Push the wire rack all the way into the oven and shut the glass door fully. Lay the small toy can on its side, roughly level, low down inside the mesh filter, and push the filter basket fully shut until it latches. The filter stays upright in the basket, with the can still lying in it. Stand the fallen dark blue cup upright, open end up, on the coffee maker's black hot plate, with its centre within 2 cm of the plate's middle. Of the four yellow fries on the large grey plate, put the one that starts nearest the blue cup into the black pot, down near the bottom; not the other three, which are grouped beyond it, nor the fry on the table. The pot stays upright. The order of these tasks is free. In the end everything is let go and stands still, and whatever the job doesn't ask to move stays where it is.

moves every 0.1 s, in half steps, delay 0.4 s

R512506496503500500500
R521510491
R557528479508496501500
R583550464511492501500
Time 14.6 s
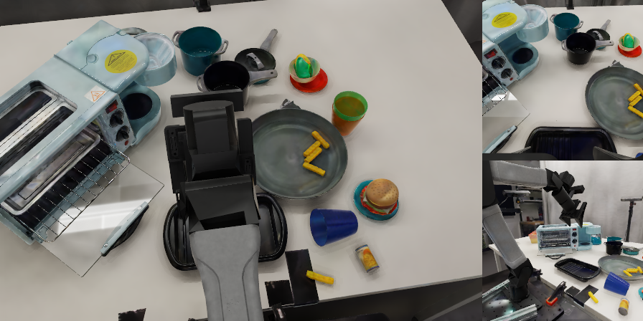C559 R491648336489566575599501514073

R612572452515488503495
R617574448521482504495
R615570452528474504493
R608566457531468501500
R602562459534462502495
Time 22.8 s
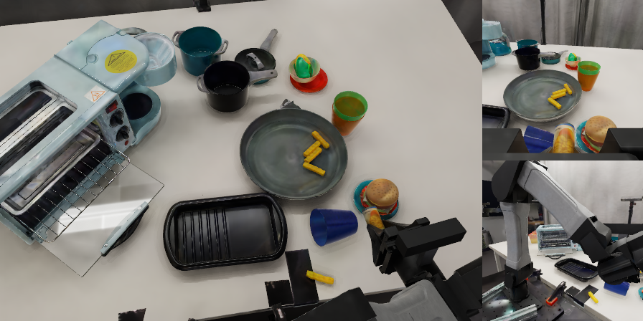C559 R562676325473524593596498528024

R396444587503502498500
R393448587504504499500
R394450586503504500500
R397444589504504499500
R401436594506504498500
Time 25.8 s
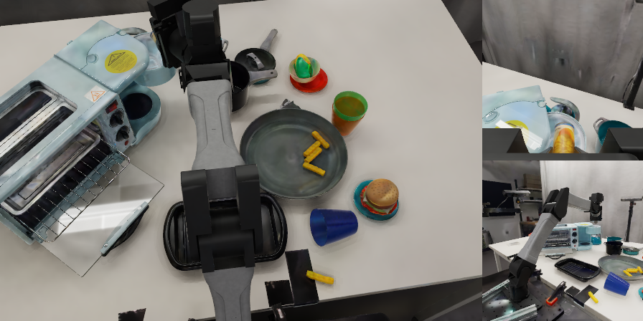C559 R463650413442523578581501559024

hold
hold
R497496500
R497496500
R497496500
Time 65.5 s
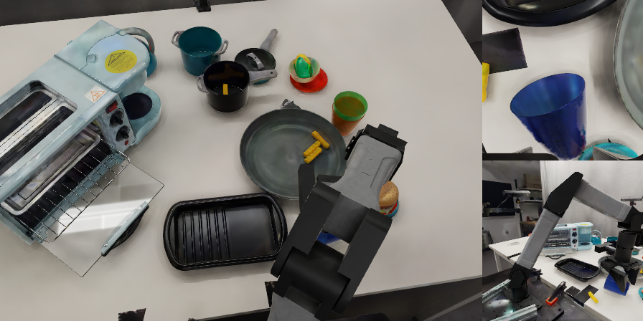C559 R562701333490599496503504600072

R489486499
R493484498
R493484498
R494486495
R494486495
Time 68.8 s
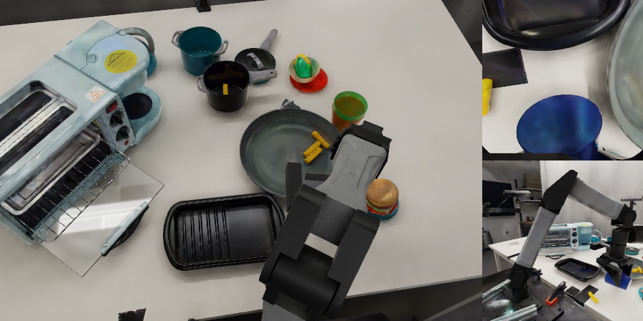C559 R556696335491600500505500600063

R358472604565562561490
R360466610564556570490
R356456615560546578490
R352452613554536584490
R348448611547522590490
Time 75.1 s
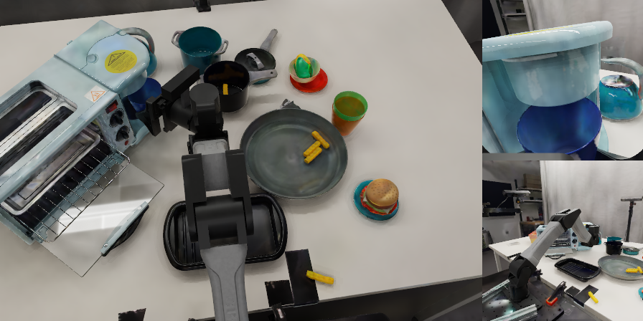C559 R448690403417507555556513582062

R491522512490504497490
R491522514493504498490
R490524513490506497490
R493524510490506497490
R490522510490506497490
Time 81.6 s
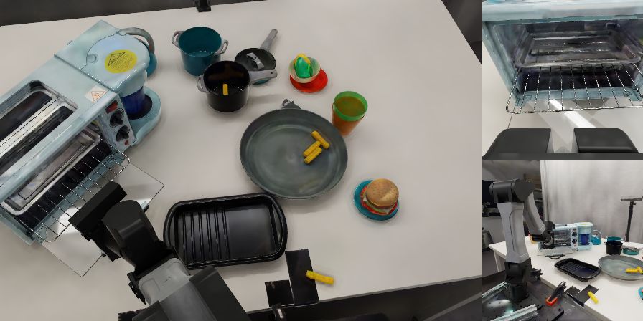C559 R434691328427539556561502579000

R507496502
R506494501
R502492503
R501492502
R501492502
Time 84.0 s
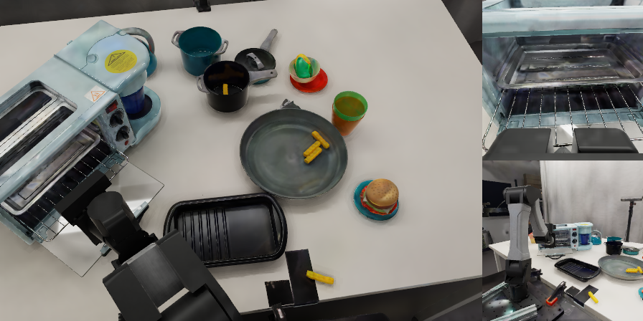C559 R423692338426532560563500578000

R456494528
R461492525
R463492524
R470492520
R475494517
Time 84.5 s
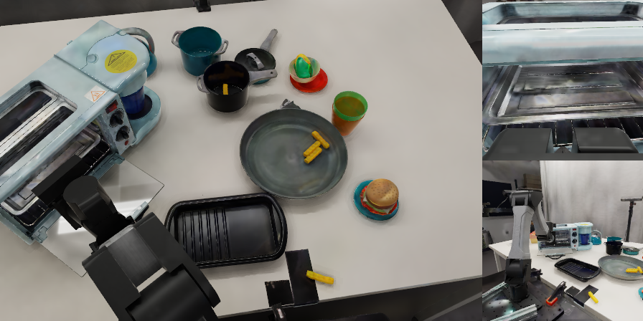C559 R413692345426531560563500578000

R480494513
R480496510
R482496509
R482498509
R482498509
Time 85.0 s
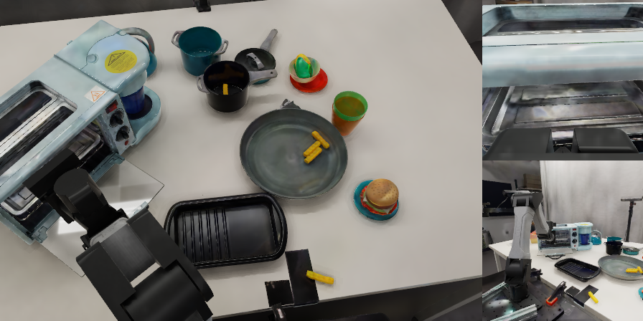C559 R410691347426532560563500578000

R482498509
R486498508
R492498503
R492496503
R494494502
R500492497
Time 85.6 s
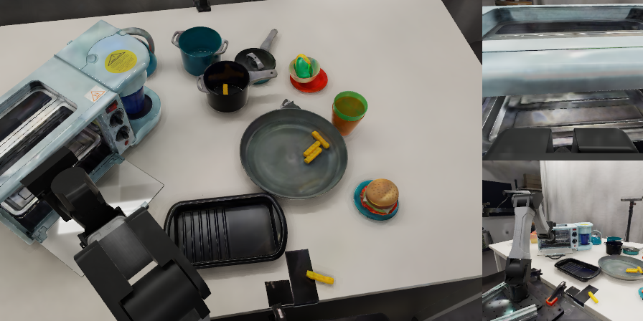C559 R409691348427531560563500577000

R508488491
R528484474506498498500
R549478455510496493500
R566478435525488476500
R572476427541480461500
R567486426557468443500
R566502425568462431500
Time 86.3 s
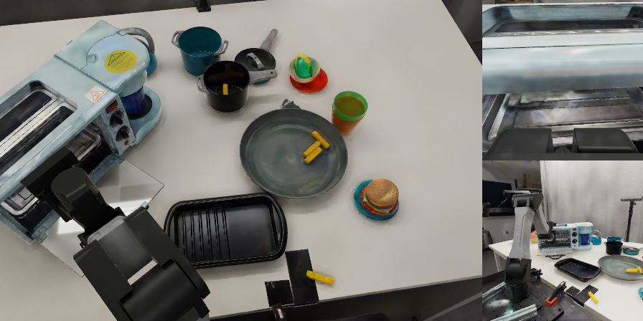C559 R410691346427532560563499578000

R567516426575458420500
R572526427578458415500
R575528427579456412500
R576526429582454412500
R576526432581452415500
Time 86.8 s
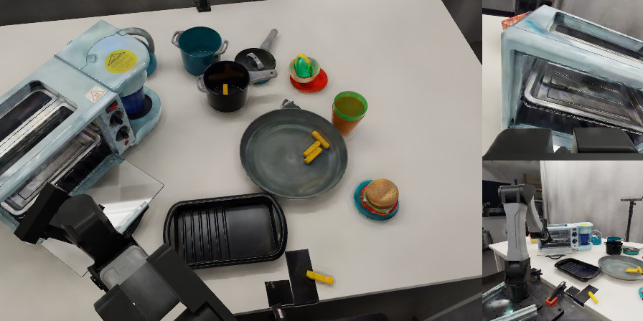C559 R418685334424531557545463581000

R576530432580452416500
R570546436566460429500
R565560440554466439500
R553578457536478458500
R539582472524488472500
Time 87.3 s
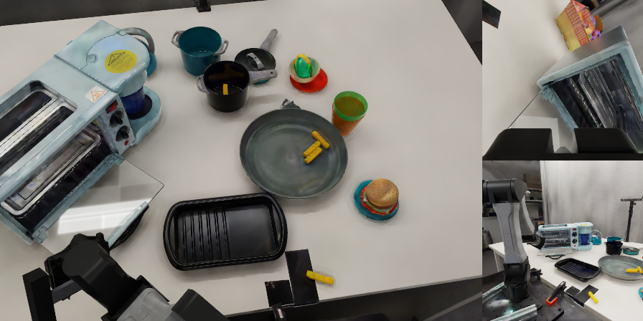C559 R428685318423539551491415551000

R518574491516494485500
R504556502511498494500
R491522514511500501500
R480500520512500506500
R474486525510500507500
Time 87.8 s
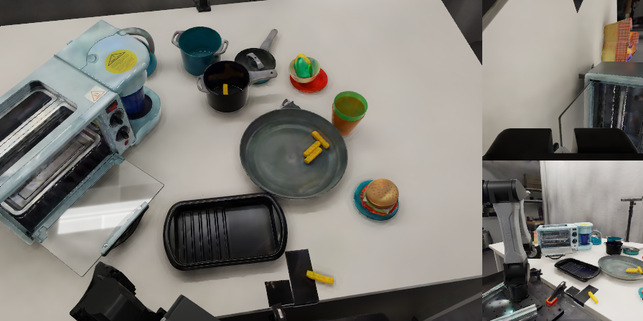C559 R435699310427549548461413531000

R476488521508500504500
R491498512
R504508505501500494500
R510512500500500493500
R510512500500498493500
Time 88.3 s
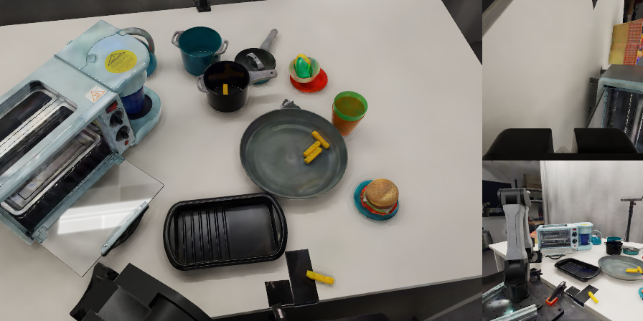C559 R431704313427547549462412527000

R510512500500498493500
R510512500500500493500
R509512498500500493500
R510512500500500493500
R510512500500498493500
R510512500500498493500
R510508500500498493500
R509504498500500493500
R510490500500500493500
R510474500500500493500
R507454500498498494500
R506436501
R499426506
R497426510500500493500
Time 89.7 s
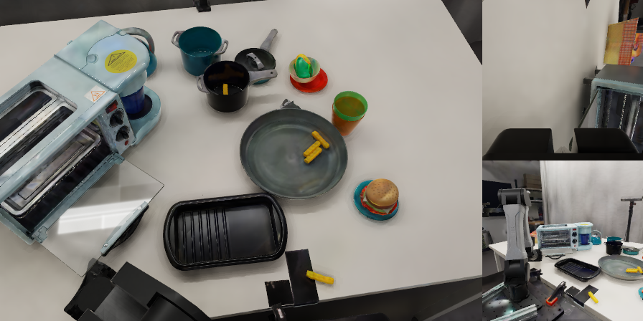C559 R429702315427546550462411526000

R490430513498500491500
R487434515497500490500
R480444520496498488500
R475448524496498488500
R469456529496498488500
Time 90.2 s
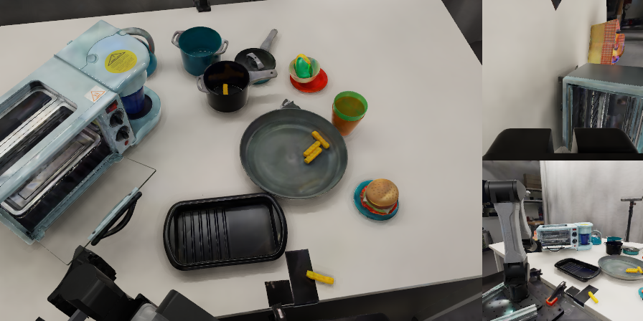C559 R425685317425543551465410525000

R466464531496500488500
R465486530495500486500
R469508529493500485500
R478530524491500482500
R483538521491498482500
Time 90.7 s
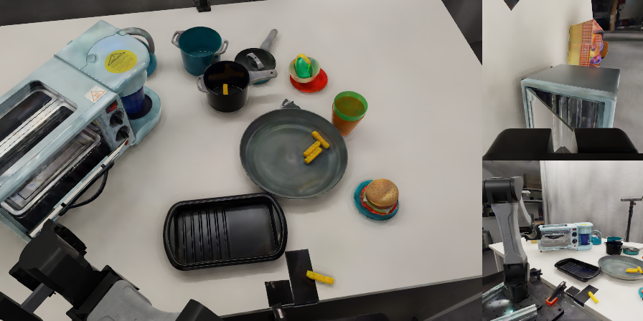C559 R416669323425542551466409524000

R489538516492498483500
R493534513493498485500
R499532508495500486500
R499532508494500489500
R499532508496498491500
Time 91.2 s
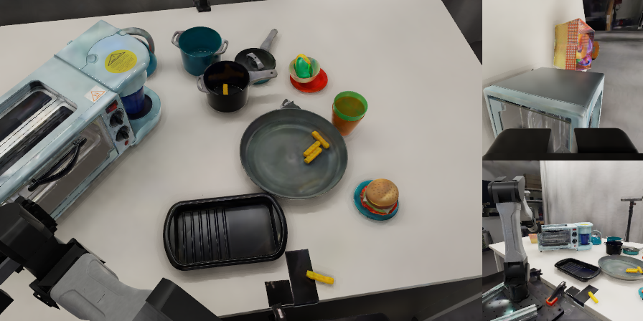C559 R405664330425542551466409524000

R498532507497498492500
R496532505497496492500
R498532507497496492500
R498532507495496494500
R496532505496496495500
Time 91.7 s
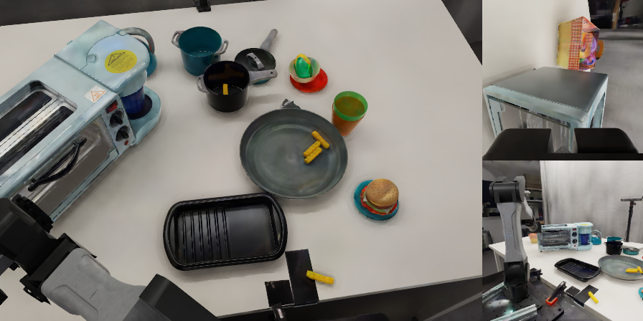C559 R405664331427545551463411525000

R496532505496496495500
R496532505496496495500
R501530502496496495514
R506528501496496495507
R520526493496496495518
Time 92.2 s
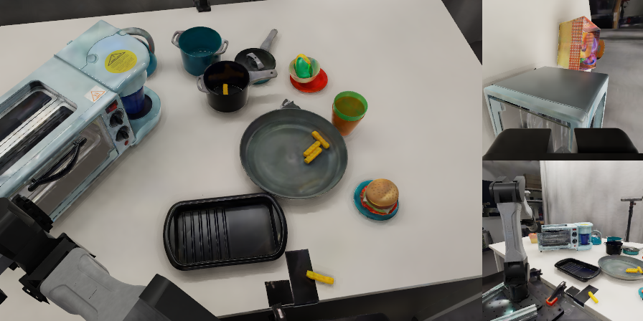C559 R405664331427545551462411526000

R529514485499496498508
R548512474498496497529
R558494468499496498517
R570484464502498499530
R575486463500498497516
R575504463497498492525
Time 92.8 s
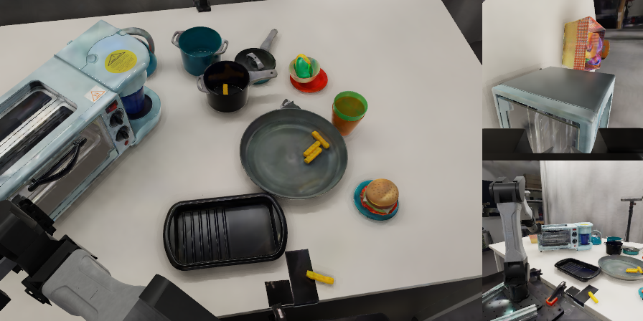C559 R406667330428548550461412527023

R572520465494498489511
R561532474493498488513
R551538478493498485500
R539542485493498485500
R534542489493498485500
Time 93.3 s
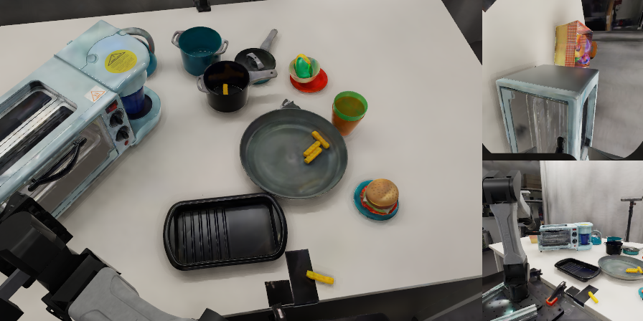C559 R414658324425542551466409524067

R530540490493500488500
R530538490493500488500
R531538491493500488500
R531538491493500488500
R525532493494500489500
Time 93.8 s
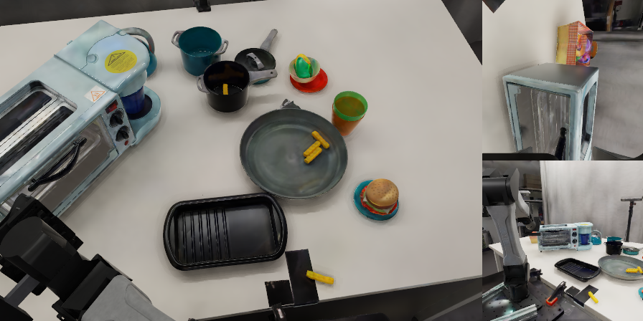C559 R418658322425542551465409524072

R514520495497498492500
R505508496
hold
hold
hold
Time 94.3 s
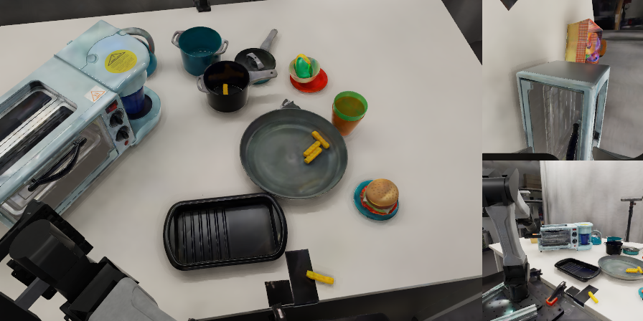C559 R421662321427547550461412526072

hold
hold
hold
hold
hold
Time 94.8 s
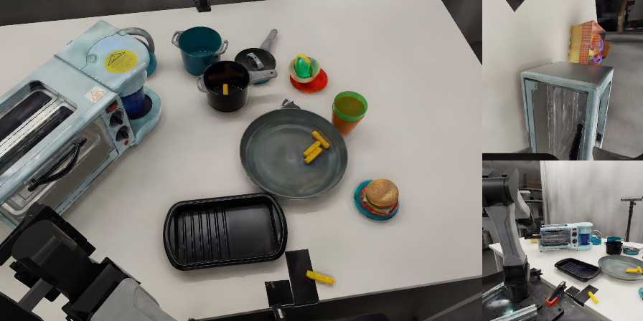C559 R422663320427548549459412526072

hold
hold
hold
hold
hold
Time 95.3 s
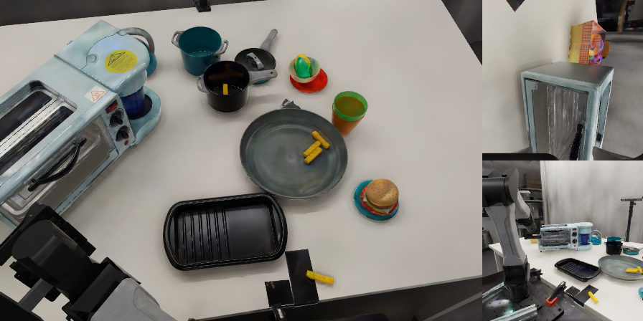C559 R422663320427548549459412526072

hold
hold
hold
hold
hold
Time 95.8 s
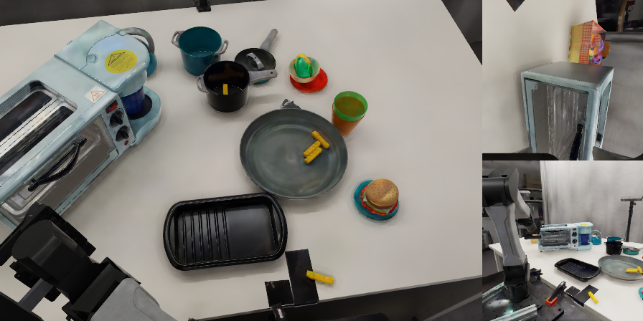C559 R422663320427548549459412526072

done
